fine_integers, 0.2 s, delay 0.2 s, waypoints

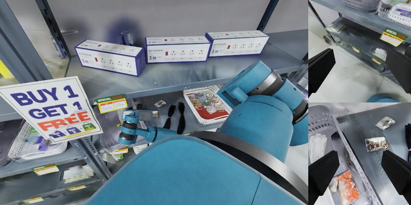R 458 -403 115, 44 -54 -72, -78 -62 -1, 60. L 487 300 117, 78 0 -62, 0 -100 0, 72. Base. Head -49 46. Camera 40 -44 772, 46 -52 -72, -75 -66 0
45806,-40284,11527,23861,-11627,9662,5986,48670,29995,11722,28289,-79,13655,7200,0,0,0,-8546,7980

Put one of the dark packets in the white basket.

45000,-43306,10698,21066,-14183,9488,6018,48750,29958,11763,28260,-58,13675,7200,-39,-5,-12,-8493,7979
